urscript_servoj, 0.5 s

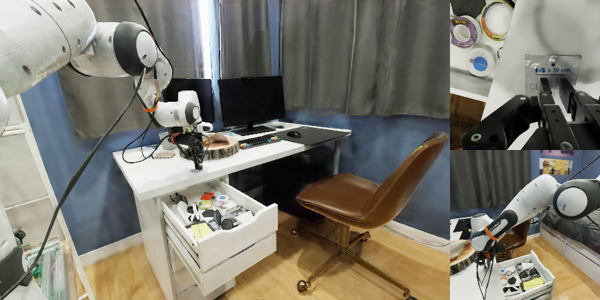R joints 35 59 4 -71 -7 134 28, 608 469 16, 6 3 -100, -26 96 1, 13. Camera 138 -388 369, 57 77 -28, 79 -61 -6
servoj([0.6034, 1.0249, 0.0785, -1.2346, -0.1302, 2.3411, 0.4875])
rq_move(215)

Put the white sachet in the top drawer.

servoj([0.6007, 1.0070, 0.0889, -1.1808, -0.1110, 2.2127, 0.4761])
rq_move(51)
